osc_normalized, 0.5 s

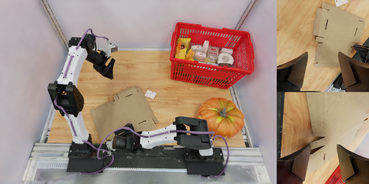R 114 89 33, 53 36 -77, 70 34 63, 63. L 373 203 216, 14 -56 -82, -73 -62 30, 71. Camera -164 17 952, 50 3 -87, 3 -100 -2

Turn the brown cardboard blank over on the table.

[0.000, 0.000, 0.000, 0.000, 0.000, 0.000, -0.42, -0.055, 0.018, -0.749, -0.374, 0.421, -0.135, -0.37]
